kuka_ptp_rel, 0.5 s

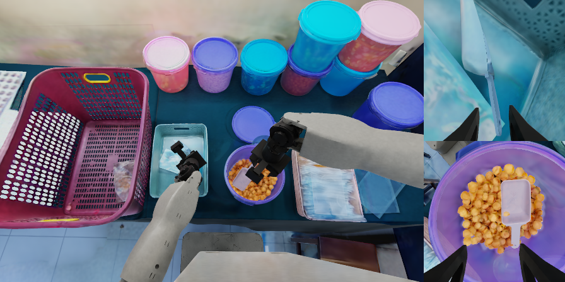R joints -52 -49 87 113 18 -15 76, 368 -102 229, -19 9 -98, 65 76 -6, 51. L joints -13 12 -20 -93 59 13 -42, 473 152 48, 63 6 -78, 50 -80 34, 29. Torso joints -88. Base. Head 0 66. Camera 166 61 896, 41 1 -91, 1 -100 0

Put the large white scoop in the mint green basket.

R: PTP_REL {A1 4.06, A2 3.75, A3 1.48, A4 -7.70, A5 3.96, A6 6.15, A7 -2.79}
R: GRIP(32.3)
L: PTP_REL {A1 -2.60, A2 -0.94, A3 1.68, A4 -5.74, A5 -3.03, A6 3.64, A7 -2.16}
L: GRIP(29.6)
